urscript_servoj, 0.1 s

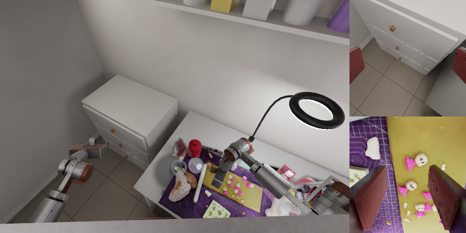R joints 125 -76 -137 -64 33 83 -25, 385 -245 108, 0 0 -100, 84 -54 0, 37. L joints -81 -89 104 -100 15 46 -18, 549 416 236, 72 0 -69, -1 -100 -1, 84. Torso joints 336. Base. Camera 62 -2 1053, 64 -1 -77, -2 -100 -1
servoj([2.1779, -1.3339, -2.3831, -1.1136, 0.5823, 1.4450, -0.4395]) # right
rq_move(141) # right
servoj([-1.4148, -1.5524, 1.8122, -1.7400, 0.2610, 0.8045, -0.3205]) # left
rq_move(0) # left
set_torso([0.336])
set_base([0.000, 0.000, 0.0000])

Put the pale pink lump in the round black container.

servoj([2.1749, -1.3398, -2.3963, -1.0940, 0.5765, 1.4239, -0.4322]) # right
set_base([0.000, 0.000, 0.0001])
